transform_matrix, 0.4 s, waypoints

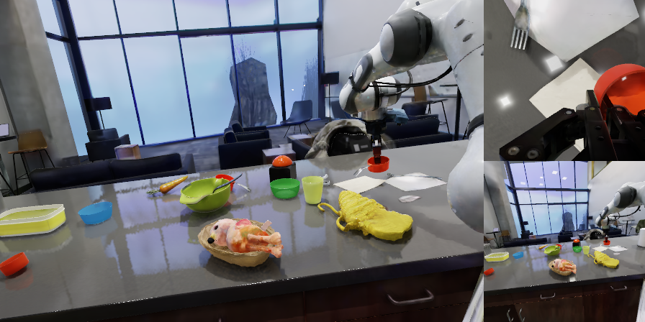R 445 -566 105, -3 -14 -99, -40 91 -12, 4. Camera 27 492 425, 73 -64 -25, -67 -73 -11
matrix: -0.914 -0.404 -0.033 0.445 -0.396 0.907 -0.142 -0.566 0.087 -0.117 -0.989 0.105; gripper: 0.004

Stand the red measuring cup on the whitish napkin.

matrix: -0.929 -0.364 -0.073 0.507 -0.350 0.924 -0.157 -0.574 0.125 -0.120 -0.985 0.081; gripper: 0.000
